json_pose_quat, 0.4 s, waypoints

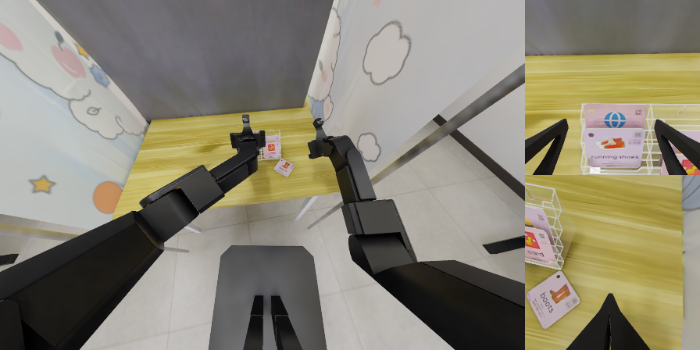R 643 -180 99, 61 20 -77, 33 -94 1, 0. L 706 96 113, 89 10 -45, 11 -99 -1, 96. Base. Camera 217 23 596, 50 1 -86, 1 -100 -1
{"right": {"position": [0.643, -0.180, 0.099], "rotation": [0.052, -0.926, -0.161, -0.337], "gripper": 0.000}, "left": {"position": [0.706, 0.096, 0.113], "rotation": [0.033, -0.849, -0.045, -0.525], "gripper": 0.096}, "base": [0.000, 0.000, 0.000]}

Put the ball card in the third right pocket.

{"left": {"position": [0.712, 0.098, 0.109], "rotation": [0.035, -0.850, -0.046, -0.524], "gripper": 0.098}}
